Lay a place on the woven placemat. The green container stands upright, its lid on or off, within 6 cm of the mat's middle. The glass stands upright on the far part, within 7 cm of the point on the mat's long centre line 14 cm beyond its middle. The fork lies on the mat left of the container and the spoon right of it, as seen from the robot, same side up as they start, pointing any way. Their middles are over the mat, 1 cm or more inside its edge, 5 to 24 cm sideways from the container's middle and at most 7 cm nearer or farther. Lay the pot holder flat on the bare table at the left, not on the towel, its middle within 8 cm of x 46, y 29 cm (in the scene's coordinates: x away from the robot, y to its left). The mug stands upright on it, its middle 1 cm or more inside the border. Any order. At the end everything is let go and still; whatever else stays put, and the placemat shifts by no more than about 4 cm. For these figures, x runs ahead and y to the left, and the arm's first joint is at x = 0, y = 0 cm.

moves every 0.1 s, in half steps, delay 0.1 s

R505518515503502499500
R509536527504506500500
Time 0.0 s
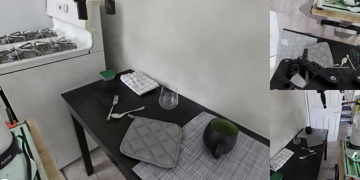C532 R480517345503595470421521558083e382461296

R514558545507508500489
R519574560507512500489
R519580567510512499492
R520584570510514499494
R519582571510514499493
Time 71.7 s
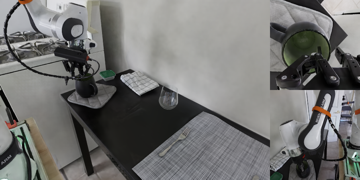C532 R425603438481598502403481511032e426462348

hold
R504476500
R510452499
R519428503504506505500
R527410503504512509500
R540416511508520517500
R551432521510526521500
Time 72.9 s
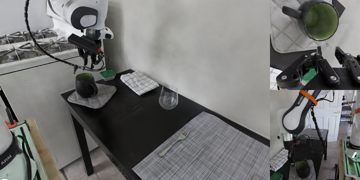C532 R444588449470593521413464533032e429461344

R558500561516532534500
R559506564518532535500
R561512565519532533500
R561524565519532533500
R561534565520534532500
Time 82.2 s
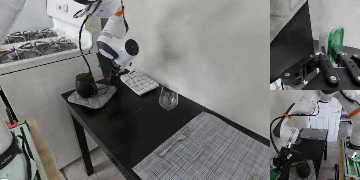C532 R462606478459560568470420552015e463487356

R502504504
R501504506
R501504506
R501504506
R501504506
R509490489501504498490
R516476475501510498490
R529472447501516498490
R538470422499522497490
R543474404499524494490
R543478395497524493490
R541484391495524492490
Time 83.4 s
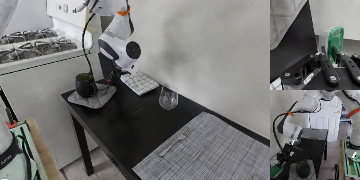C532 R469603469465558574478418553015e464483348

R537486391495524492490
R534488391495524492490
R534488391495524492490
R535488394497522493490
R533486396497522493490
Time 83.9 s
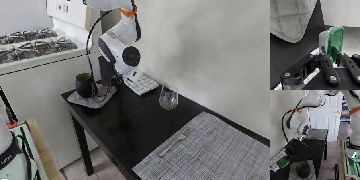C532 R476603453476559577485419557015e462477340

R535486394499522494490
R535486397499524494490
R536488395499524494490
R539488394497524493490
R539488394497524493490
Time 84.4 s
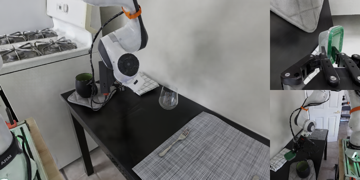C532 R485603435487559580494419559015e456470332

R541486395497524493490
R541486395497524493490
R541486398498524492490
R543486399500526493490
R545486400500526493490
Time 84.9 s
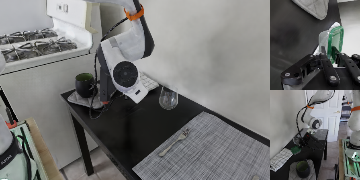C532 R493603418498560580503420560015e451466328

R546488401499526494490
R549488401497526493490
R550488404497526493490
R550486406499526494490
R552486407500526493490
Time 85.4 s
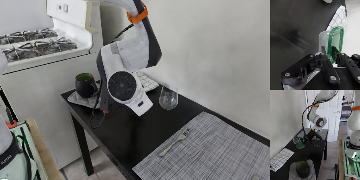C532 R502603402510560579511420559015e447463324

R556488408499526494490
R555488410499526494490
R559488412499526494490
R559488412499526494490
R559488415499526494490
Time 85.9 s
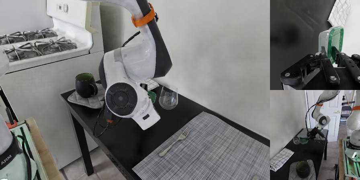C532 R512603388520560577518420558015e446462321

R563488417499526494490
R566488419498526496490
R571486419498528496490
R574488421499528497490
R575490420499528497490
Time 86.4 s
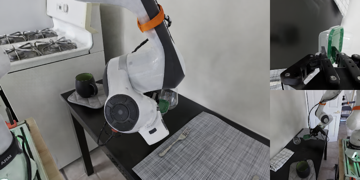C532 R524602372532561573526420555015e446462317

R575492420499528497490
R575496420499528497490
R577500421500528500490
R577504421500528500490
R579508420500530500490
